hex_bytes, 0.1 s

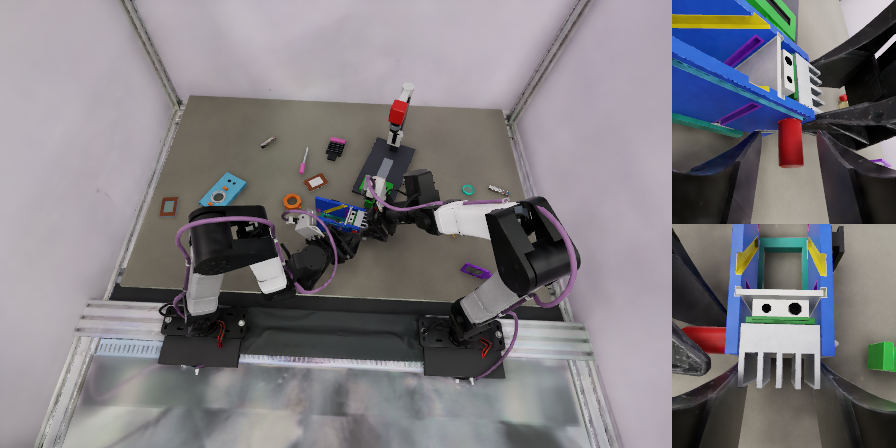R 93 818 455, -81 54 22, 29 5 96, 50. L 51 809 413, 50 18 85, 61 -77 -19, 46. Camera 869, 1 87 49, 100 -2 0

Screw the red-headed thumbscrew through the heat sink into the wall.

80080080080080080099E7FF81C7FC7EB7FC7DF797
